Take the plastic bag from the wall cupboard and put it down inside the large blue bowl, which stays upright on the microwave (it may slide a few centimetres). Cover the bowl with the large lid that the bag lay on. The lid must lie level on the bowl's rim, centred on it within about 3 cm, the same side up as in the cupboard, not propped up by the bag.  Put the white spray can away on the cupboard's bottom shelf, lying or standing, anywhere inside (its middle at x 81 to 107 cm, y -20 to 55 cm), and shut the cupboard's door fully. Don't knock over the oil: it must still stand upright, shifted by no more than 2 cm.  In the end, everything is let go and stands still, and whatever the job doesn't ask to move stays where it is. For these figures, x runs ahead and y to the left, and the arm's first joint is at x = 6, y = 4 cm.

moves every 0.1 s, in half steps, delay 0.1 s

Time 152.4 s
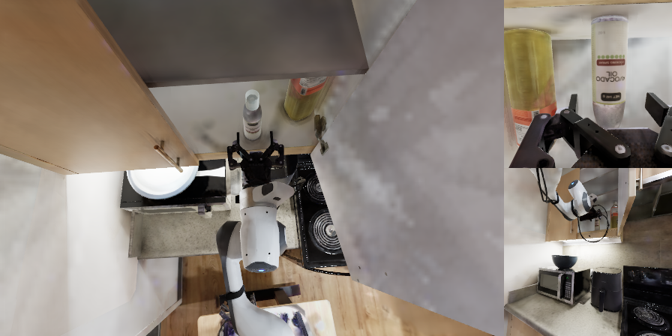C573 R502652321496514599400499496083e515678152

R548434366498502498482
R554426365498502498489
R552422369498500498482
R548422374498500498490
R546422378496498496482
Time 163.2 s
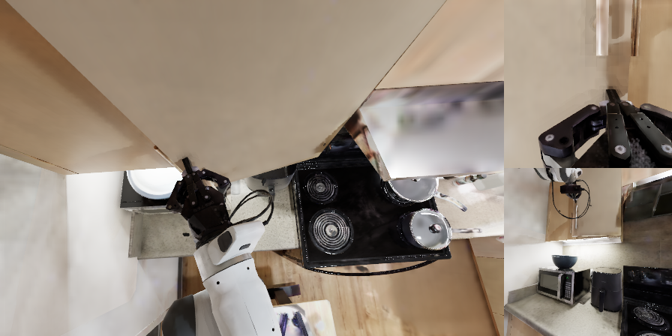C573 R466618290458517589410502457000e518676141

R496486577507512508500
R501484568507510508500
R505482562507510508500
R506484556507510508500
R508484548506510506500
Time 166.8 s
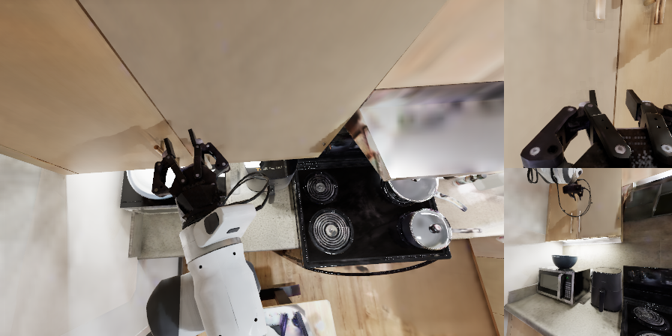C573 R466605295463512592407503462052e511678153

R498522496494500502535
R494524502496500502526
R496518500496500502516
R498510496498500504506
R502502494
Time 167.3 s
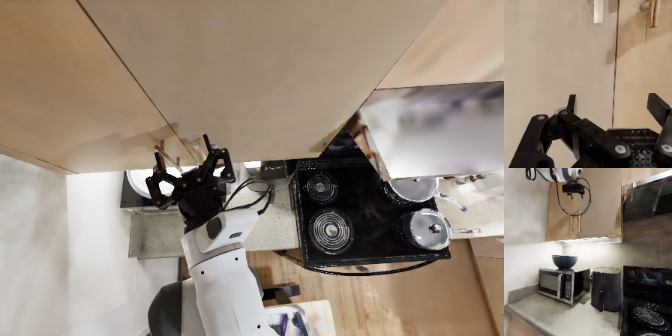C573 R466608296463514592407502462088e512677151

R501498492
R502494494
R500496496
R496496500
R496498502
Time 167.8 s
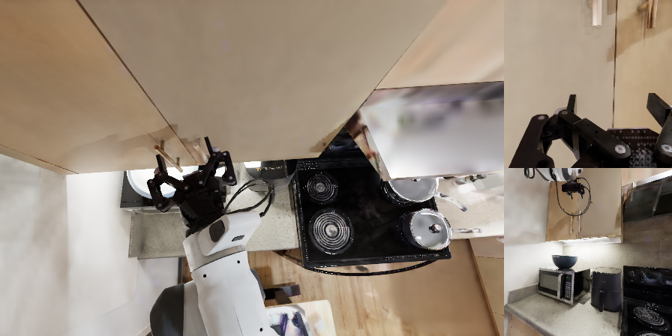C573 R467608294463514592407501462088e513677149

R498500504
R500498504
hold
hold
hold
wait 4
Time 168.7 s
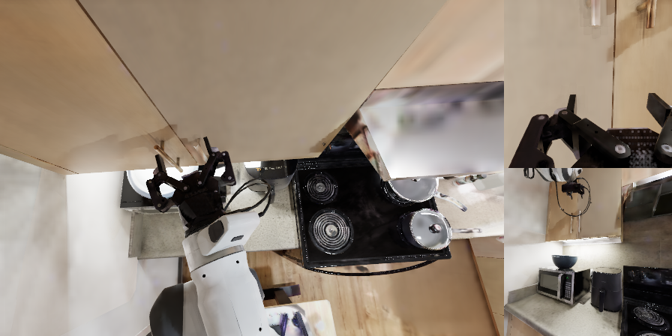C573 R466608294462513592407501462088e513677149

hold
hold
hold
hold
hold
hold
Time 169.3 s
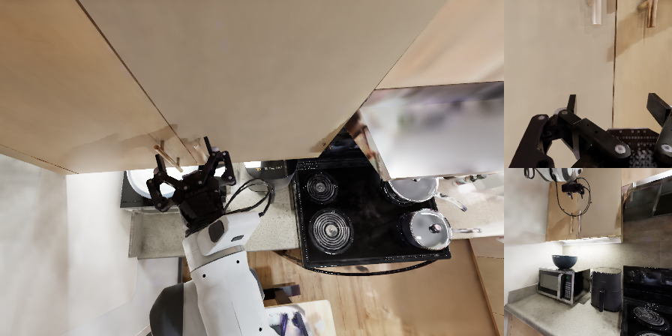C573 R466608295463513592407501462088e513677149

done
